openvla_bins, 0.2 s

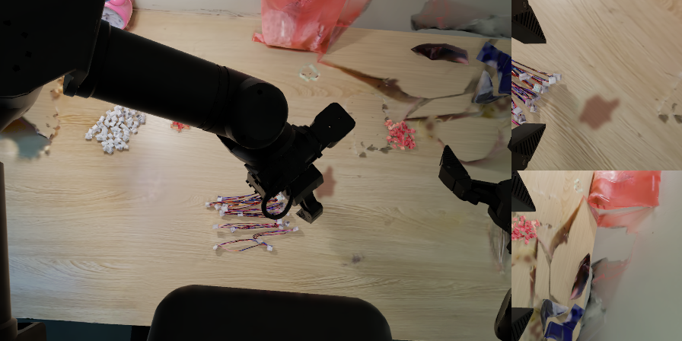R 354 -50 766, -17 -66 73, 98 -16 8, 108. L 49 33 841, -3 19 98, 65 75 -13, 94. Camera 868, 3 -19 -98

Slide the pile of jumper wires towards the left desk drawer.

128 128 128 128 128 128 255 142 131 133 128 129 136 222
